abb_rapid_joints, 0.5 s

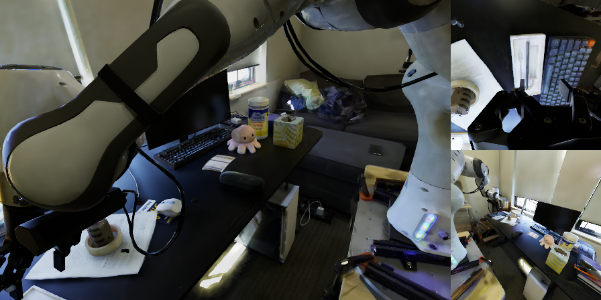R joints 46 46 -2 -81 11 144 28, 571 566 153, 15 26 -95, -19 95 23, 61. Camera 154 598 499, 51 -74 -44, -84 -54 -5
MoveAbsJ [45.5,46.2,-2.1,-81.1,10.5,144.5,28.1], vmax, fine, tool0;
g_MoveTo 60.9;

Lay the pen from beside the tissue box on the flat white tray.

MoveAbsJ [45.7,43.7,-2.5,-83.3,10.1,142.4,27.9], vmax, fine, tool0;
g_MoveTo 60.4;
